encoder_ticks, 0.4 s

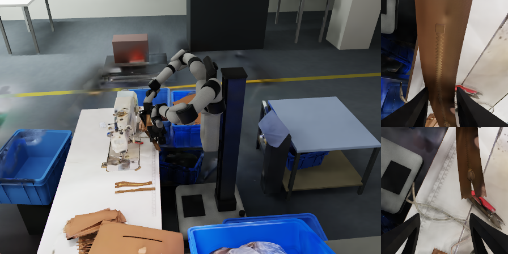R joints -56 75 -67 -126 11 0 -51, 386 -89 92, -3 56 -83, 90 38 22, 55. L joints -80 50 -89 -128 -114 -55 -8, 367 55 77, 26 -18 -95, 93 32 20, 31. Torso joints 520. Base. Camera 329 1641 1245, -9 -82 -56, -99 11 0
1416,2900,1280,611,2169,2051,1464,55,1135,2619,1040,596,752,1428,1962,31,520,0,0,2048

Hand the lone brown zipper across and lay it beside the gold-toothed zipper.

1354,2916,1280,563,1922,1920,1365,56,1150,2762,1058,631,882,1465,1971,21,520,0,0,2047
